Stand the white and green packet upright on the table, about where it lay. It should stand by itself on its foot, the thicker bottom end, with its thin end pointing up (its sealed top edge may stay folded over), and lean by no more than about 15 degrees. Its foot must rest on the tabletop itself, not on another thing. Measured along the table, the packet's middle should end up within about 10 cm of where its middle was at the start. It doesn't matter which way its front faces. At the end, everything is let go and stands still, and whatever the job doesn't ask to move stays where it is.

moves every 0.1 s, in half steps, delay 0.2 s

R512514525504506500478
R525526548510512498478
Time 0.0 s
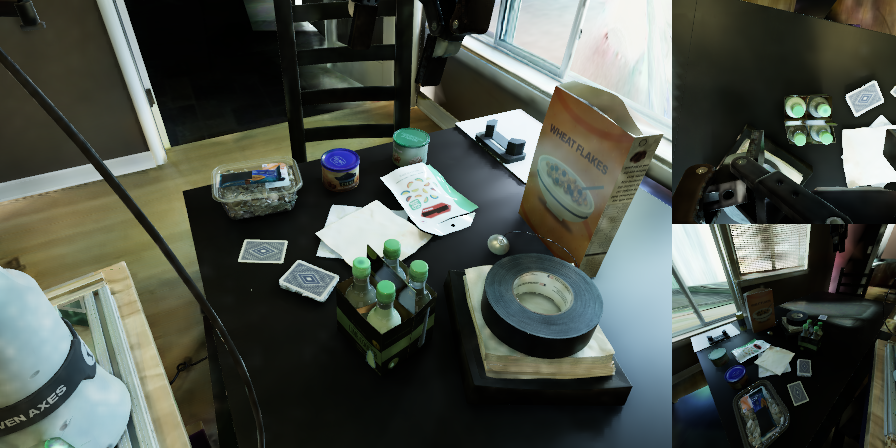C541 R510541345480598490444497583088e411470310

R537538572514518499482
R533534562513516499492
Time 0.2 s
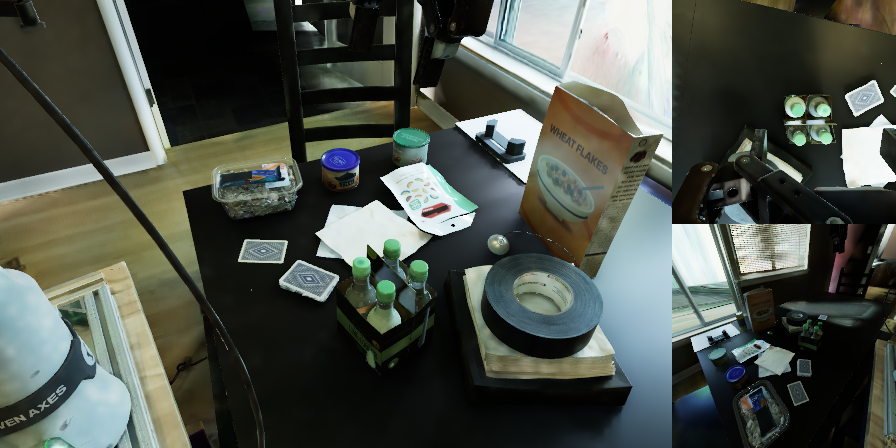C541 R511542347480598492445496584074e412470311

R534538566513516499500
R537540572514518499500
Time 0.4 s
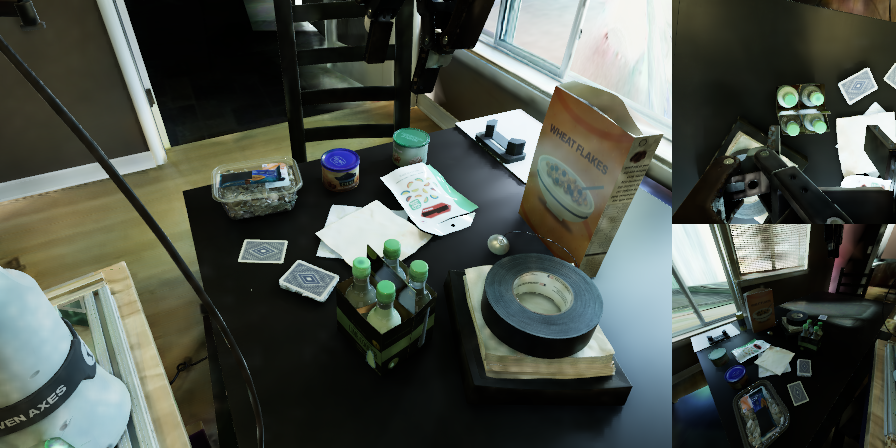C541 R513545352480598496449493585066e415470312

R542544580516520498500
R532534565512516497500
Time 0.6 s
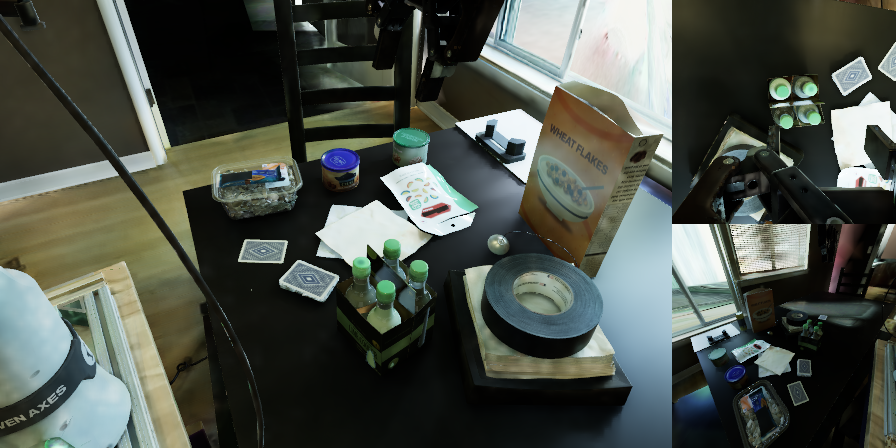C541 R515548356480598500451490587066e417470313

R532540565513516499500
R533542569514518499500
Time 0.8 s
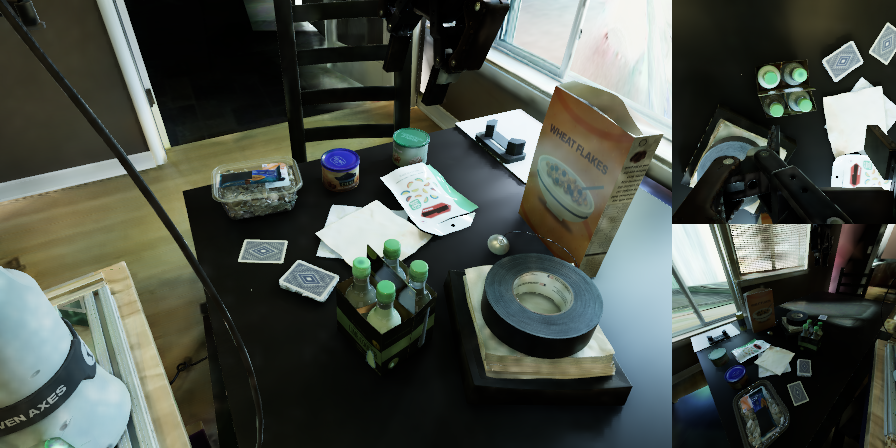C541 R518552361481598504455487588066e420470315

R538550575516520498500
R530540559512516497500
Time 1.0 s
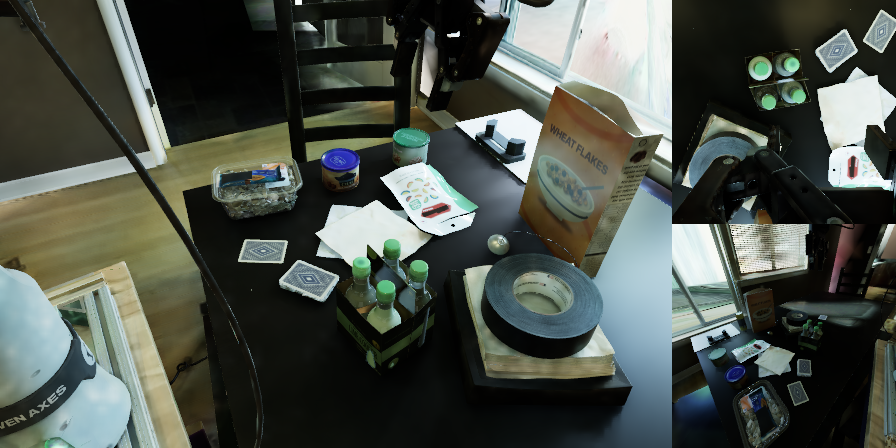C541 R520554365481598508458485589066e422470316

R528546560513516499500
R527550564513518499500
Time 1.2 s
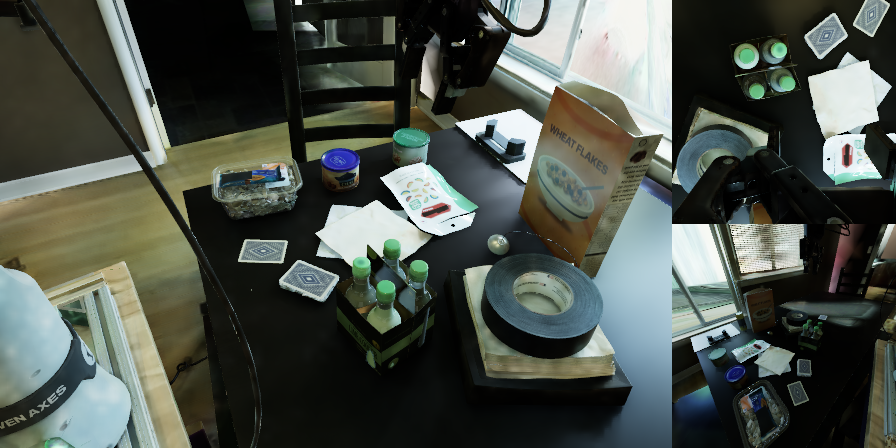C541 R523558370482598512461482590066e425470318

R532558571514520499500
R525546557513516499500
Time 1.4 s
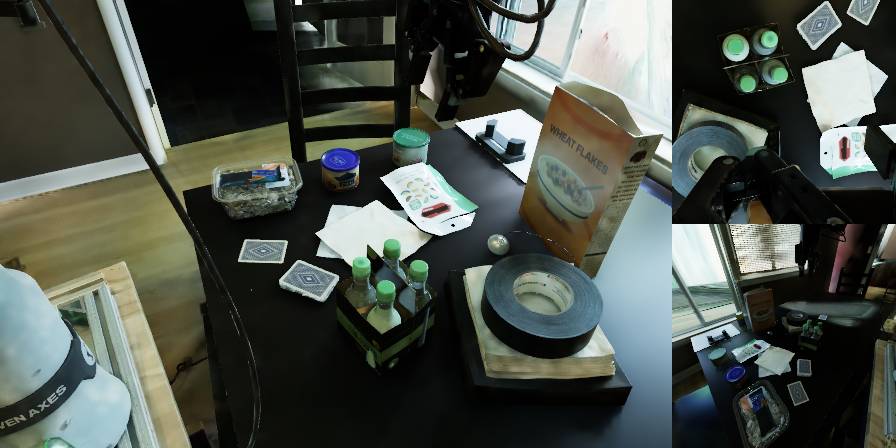C541 R525561373483597516464479591066e427470319

R525552557513516499500
R525554559513518499500
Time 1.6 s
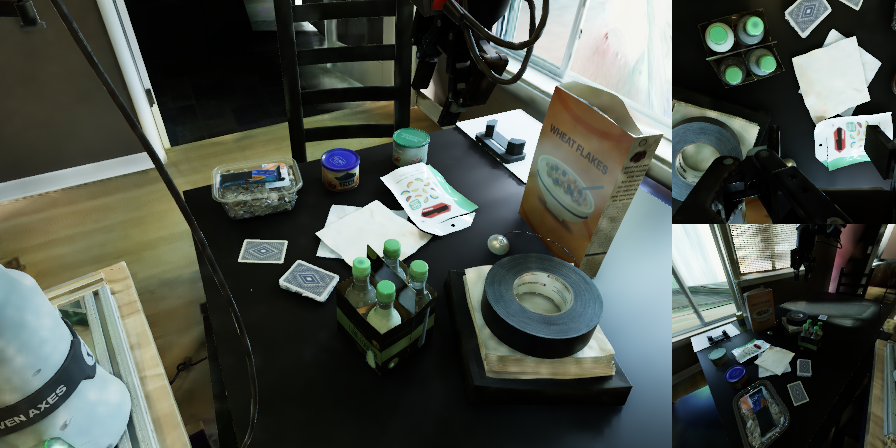C541 R527566378484597520468476592066e430471321

R530562566514520499500
R523550553512516497500
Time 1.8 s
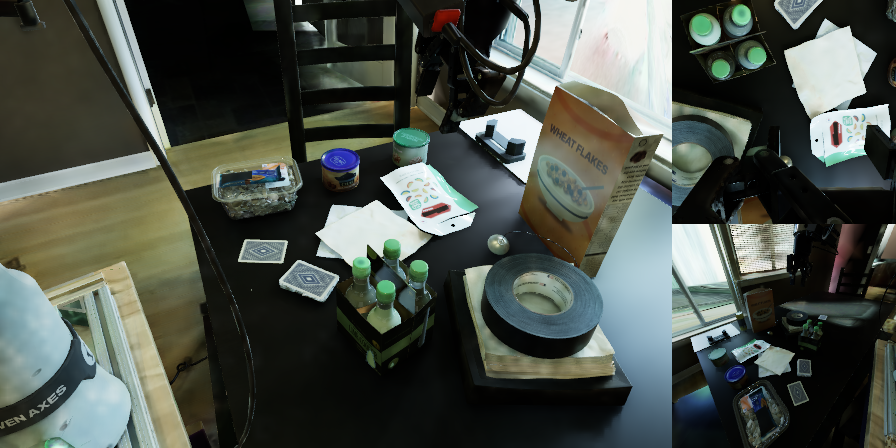C541 R529569381484596523471473592066e432472323

R523554553512516497500
R524558555513516499500
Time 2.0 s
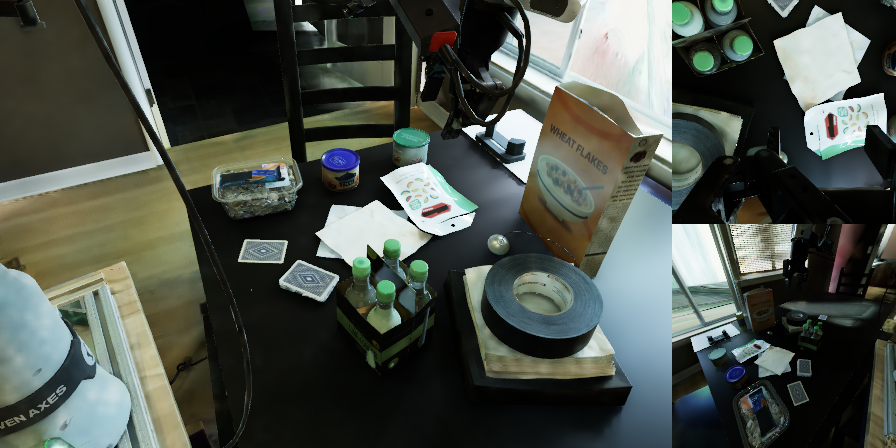C541 R531574386486595527474470592066e435472324

R526564561514518499500
R522554550513516499500
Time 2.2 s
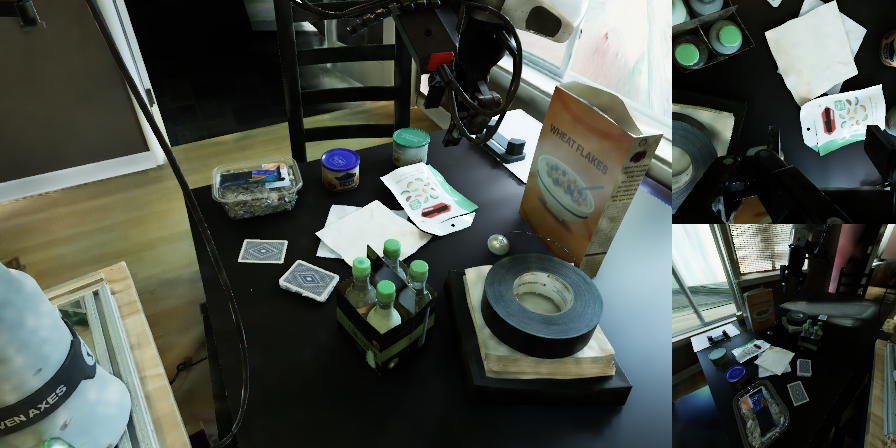C541 R533578389487595530477468592066e437473326

R522560550512514497500
R522562551514516497500
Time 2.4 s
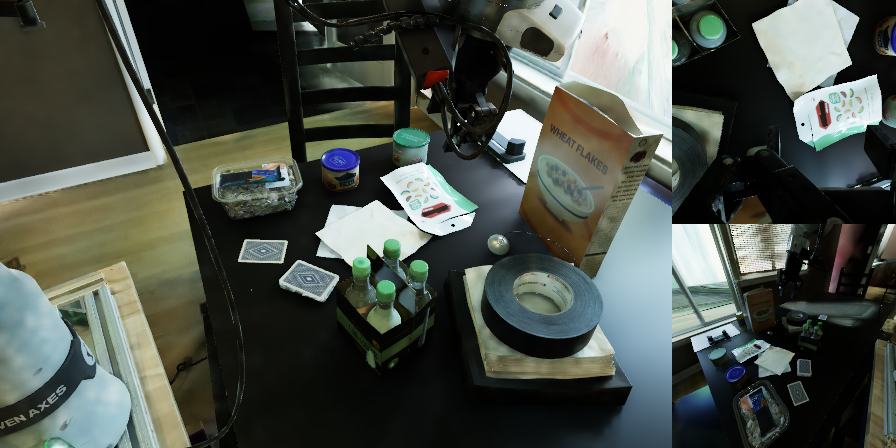C541 R534583393488593533481465592066e440474328

R524570555516516496500
R517556543512512497500
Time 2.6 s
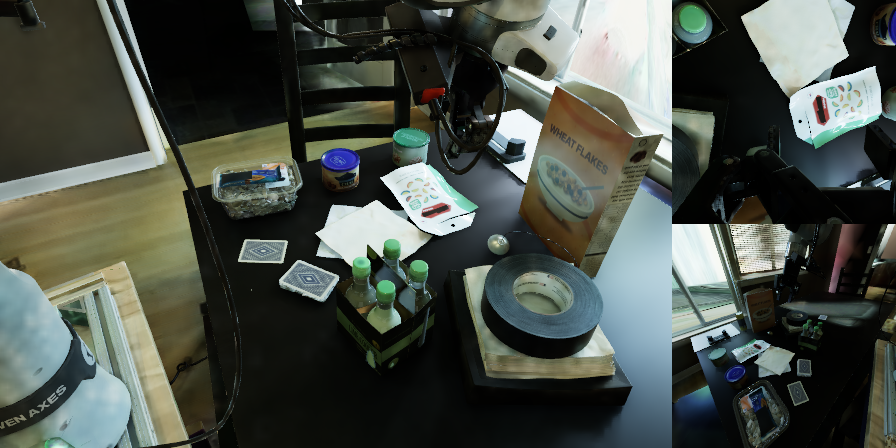C541 R536587396490593537485462591066e442476330

R519562542512512497500
R520566546514512497500
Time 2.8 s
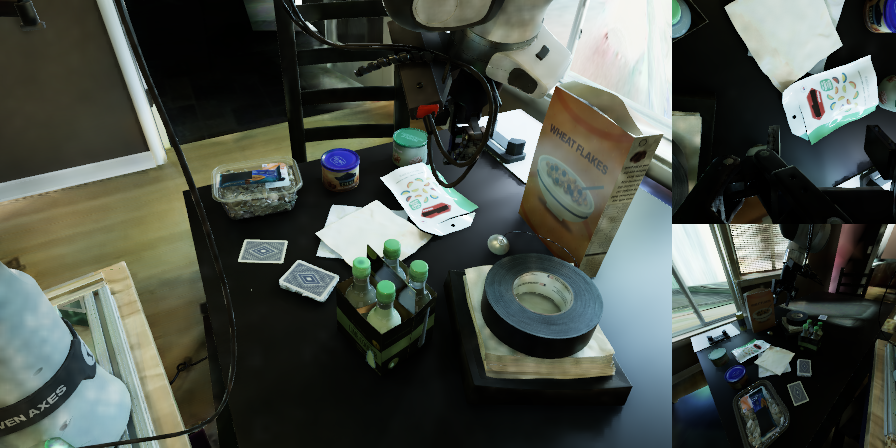C541 R537592400492591540489459591066e445477332

R524572551516514496500
R520560539512510497500
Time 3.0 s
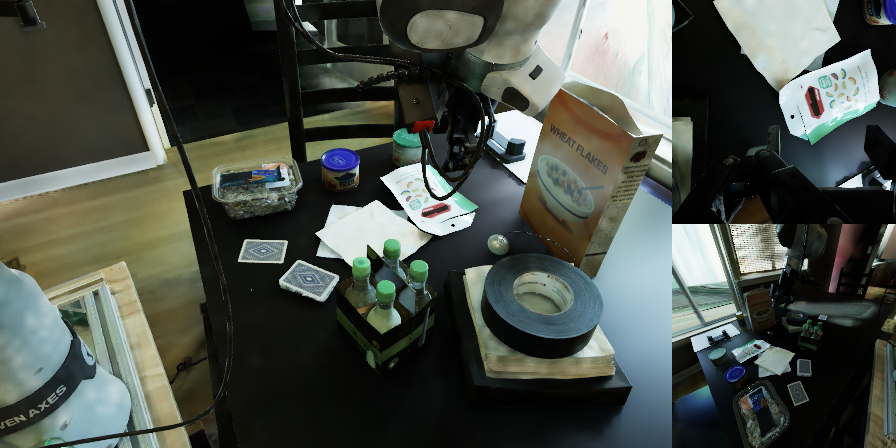C541 R538597403493590543492457590066e448479334

R520566539512512497500
R525566542514512497500
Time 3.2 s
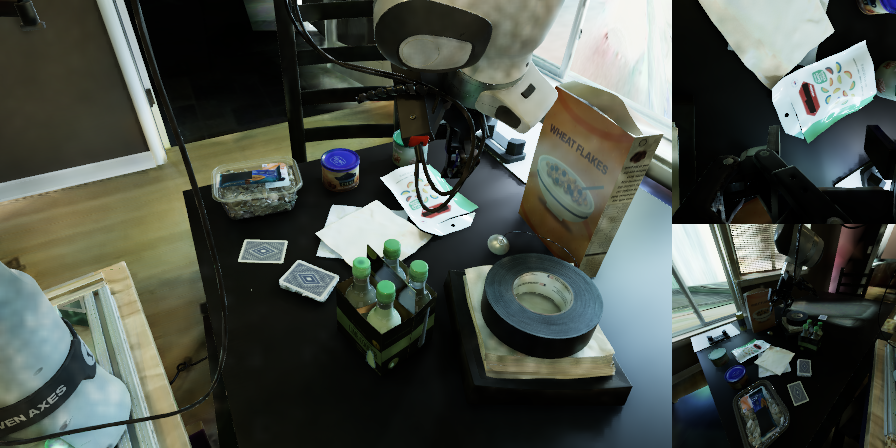C541 R539602406495589546495454589066e450481336

R530574548516514496500
R528560538511510496500
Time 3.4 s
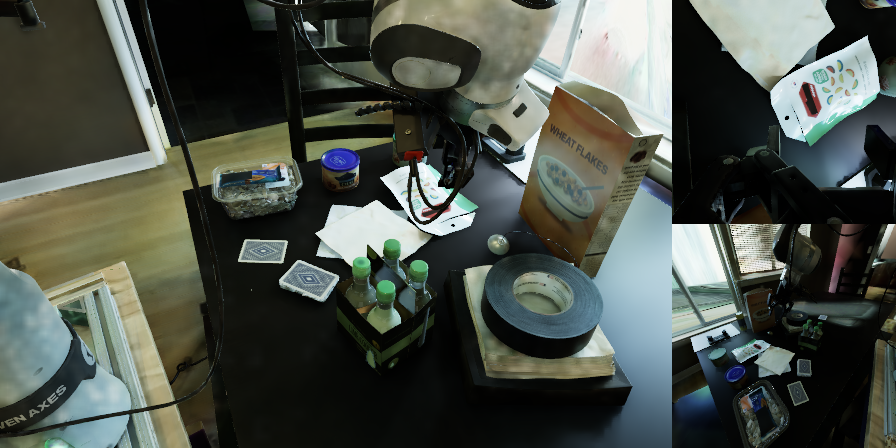C541 R539607408496587548498451587066e453483338

R527566537509508496500
R530570538507506497500
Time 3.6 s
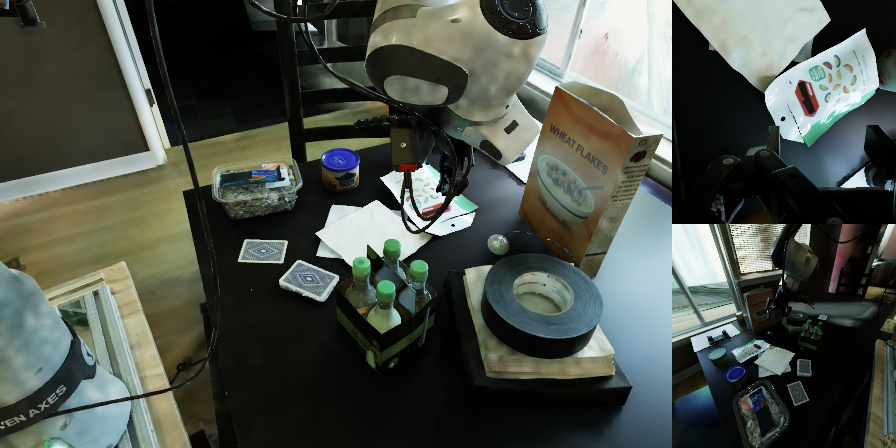C541 R540613411498586551500449586066e456485341

R529574542507506497500
R529562536507504497500
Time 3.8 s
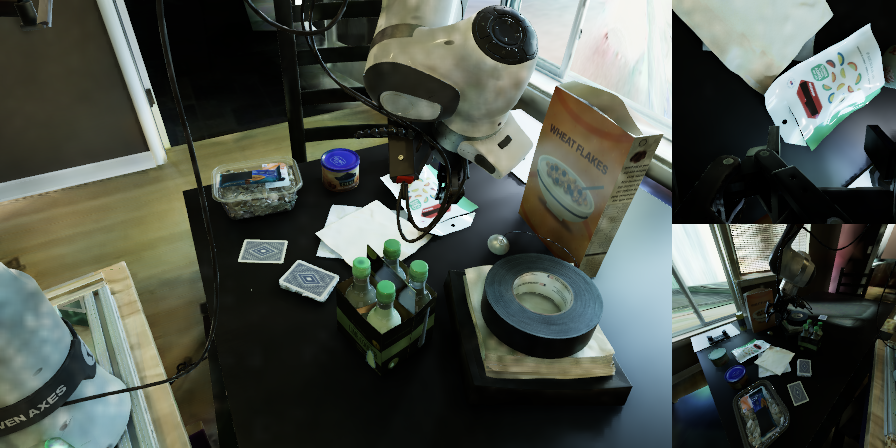C541 R540617413499585552502448585066e459488343

R526558533505504496500
R525550527505502496500
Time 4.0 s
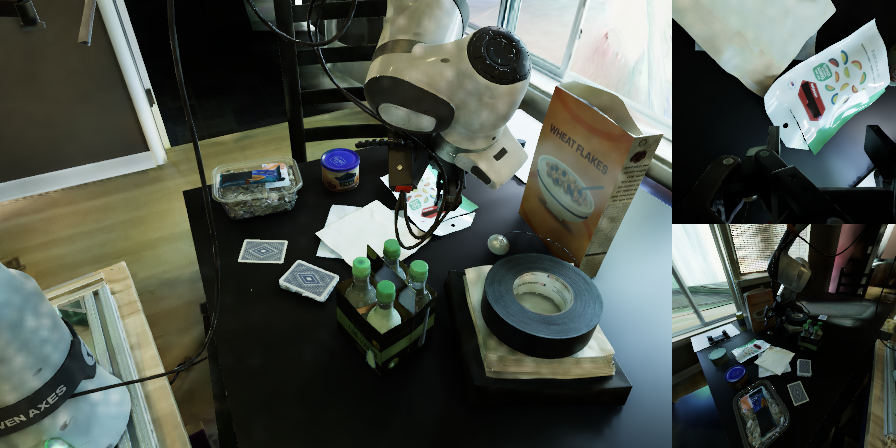C541 R541623415500585553503447585066e462491345

R525544525505502496500
R521536522
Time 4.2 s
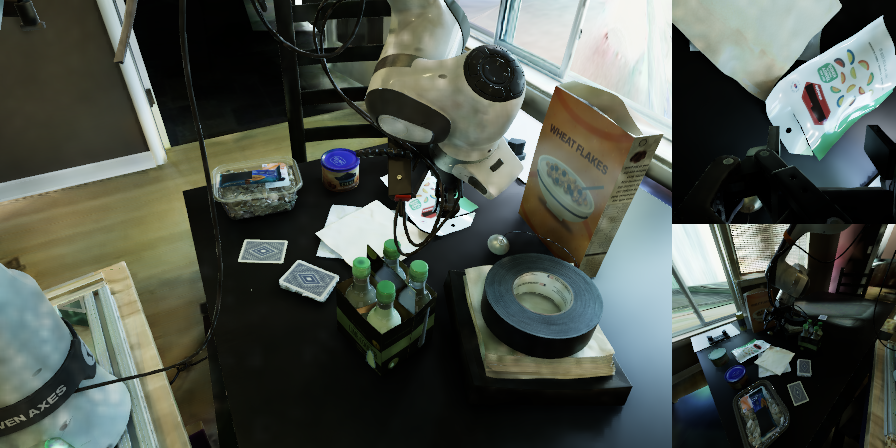C541 R541627417500585553503447585066e464494346

R521530520
R519524516
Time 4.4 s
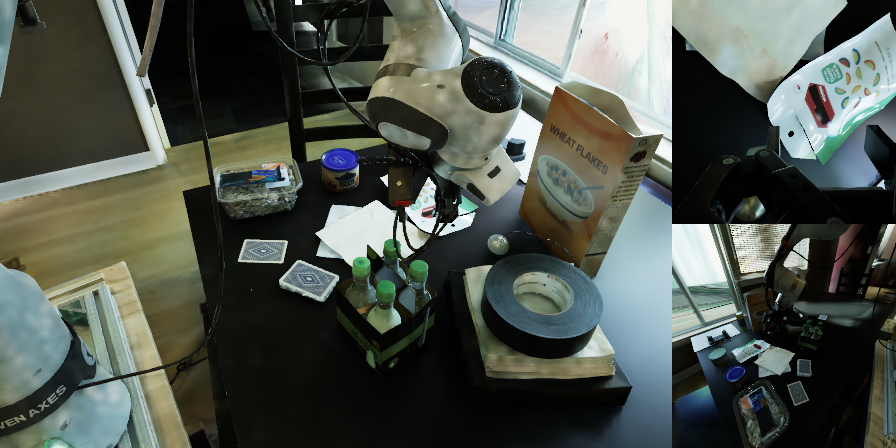C541 R542630418500585553503447585066e466496347

R519520516
R518518514
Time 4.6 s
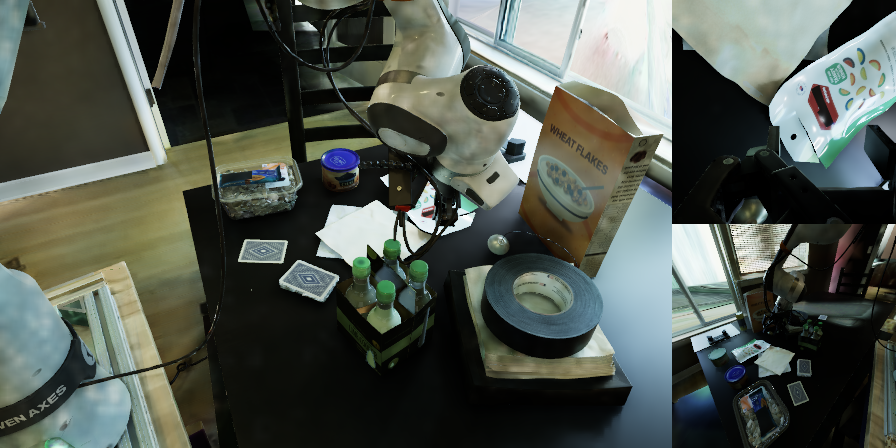C541 R542633419500585553503447585066e467498348

R518518512
R516518513
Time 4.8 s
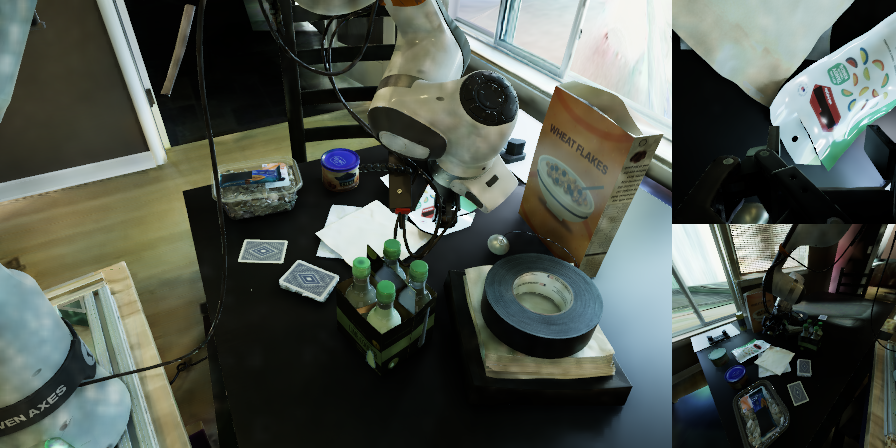C541 R542634420500585553503447585066e468499349

R515512511
R516508509
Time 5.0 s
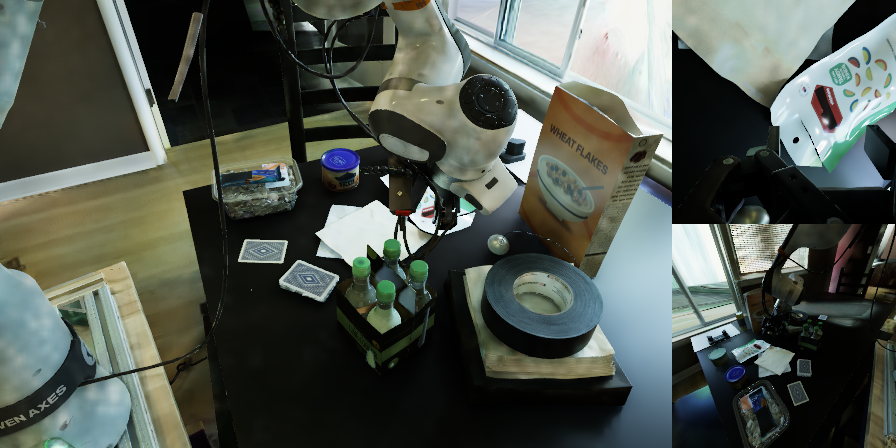C541 R542636420500585553503447585066e469500349

R516502509
R516498507
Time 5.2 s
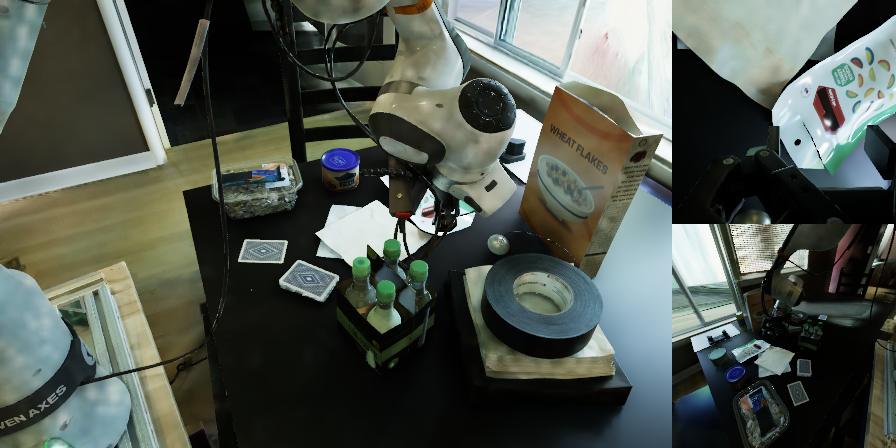C541 R542637420500585553503447585066e469501349

R514498508
R513498506
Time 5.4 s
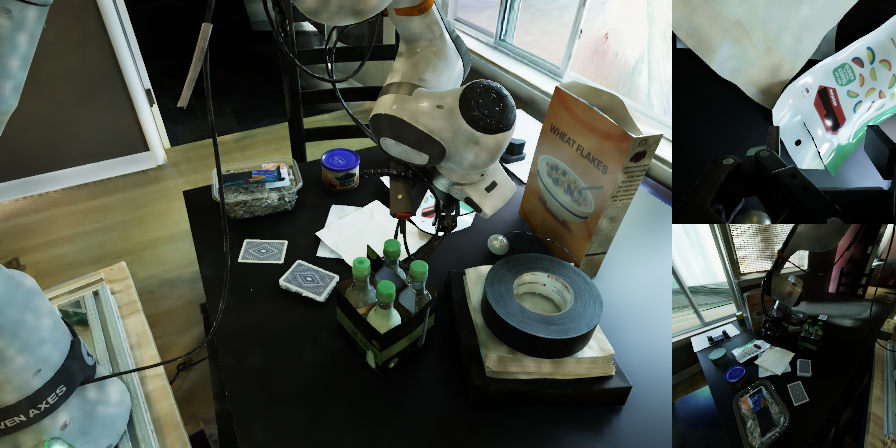C541 R543637421500585553503447584066e470501349

R510500505
R507500502
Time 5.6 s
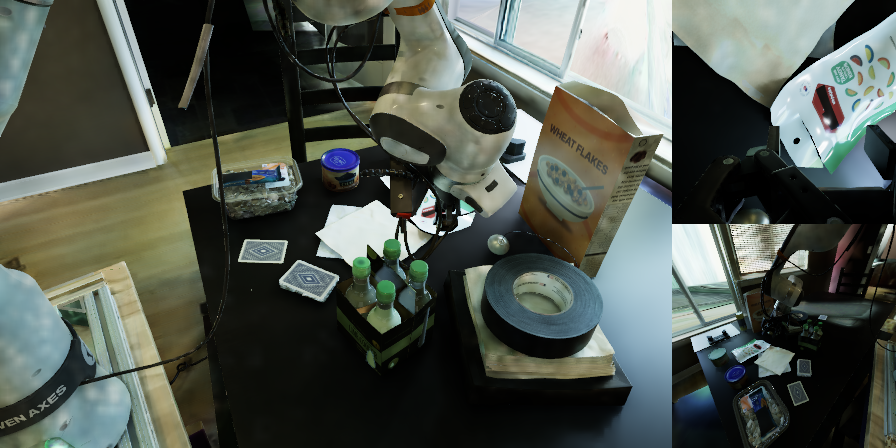C541 R543636421501584554503446584066e470501349

R504502500
hold
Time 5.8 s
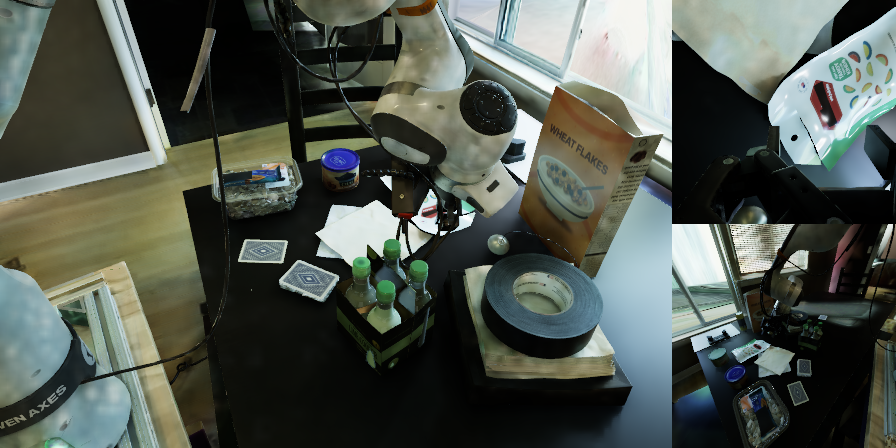C541 R544636421502584554503445584066e470501349

hold
hold
